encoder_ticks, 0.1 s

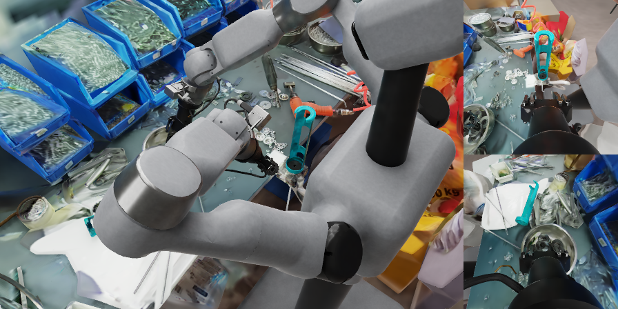R joints -125 -78 66 76 92 -14 -37, 558 45 58, 5 46 -88, 99 -11 0, 46. L joints 99 53 -74 -131 -91 21 26, 258 -29 164, -8 -52 -85, -99 15 0, 54. Camera -71 542 1016, 39 -49 -78, -78 -62 0
621,1160,2796,2918,3093,1892,1624,46,3169,2653,1208,557,1014,2287,2348,54

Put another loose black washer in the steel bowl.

619,1160,2799,2917,3092,1891,1627,33,3169,2653,1208,557,1014,2287,2348,54
